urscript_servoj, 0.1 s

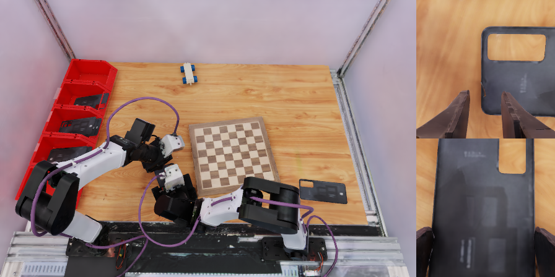R joints 79 111 52 14 44 35, 183 90 19, 78 37 -50, 43 -90 0, 76. L joints -25 86 47 -23 19 36, 270 138 45, 25 -48 -84, -91 -41 -4, 23. Camera -157 -26 992, 49 0 -87, 2 -100 1
servoj([1.3843, 1.9382, 0.9089, 0.2518, 0.7765, 0.6077]) # right
rq_move(45) # right
servoj([-0.4449, 1.5040, 0.8125, -0.4023, 0.3239, 0.6332]) # left
rq_move(191) # left

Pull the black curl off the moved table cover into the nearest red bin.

servoj([1.3860, 1.9681, 0.8788, 0.2277, 0.7664, 0.6055]) # right
rq_move(63) # right
servoj([-0.4279, 1.5625, 0.8265, -0.4086, 0.3223, 0.6310]) # left
rq_move(190) # left
